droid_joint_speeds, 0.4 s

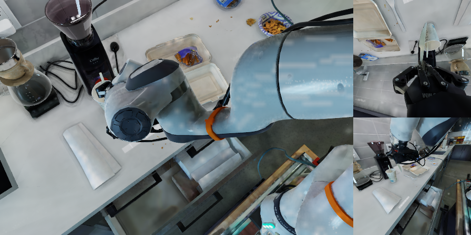R joints 14 -3 9 -133 -77 148 105, 592 180 215, 73 -26 -63, 32 95 -1, 8. Camera 149 327 836, 34 -29 -89, -63 -77 0

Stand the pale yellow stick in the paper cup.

[0.18, 0.26, 0.09, 0.22, -0.67, -0.68, 0.65, 1.00]
